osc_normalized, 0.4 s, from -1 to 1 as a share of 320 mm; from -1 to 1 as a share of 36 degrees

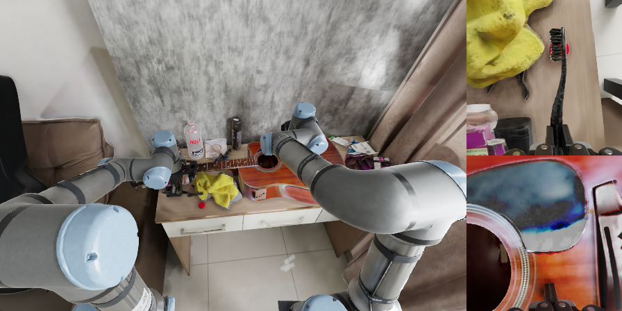R 619 -316 141, 9 1 -100, 3 -100 -1, 0. L 469 171 103, 0 -1 -100, -100 1 0, 11. Camera -86 -65 930, 68 0 -73, 1 -100 0

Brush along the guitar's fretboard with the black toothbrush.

[0.000, 0.000, 0.000, 0.000, 0.000, 0.000, 0.99, -0.101, -0.009, -0.235, 0.000, 0.000, 0.000, 1.00]
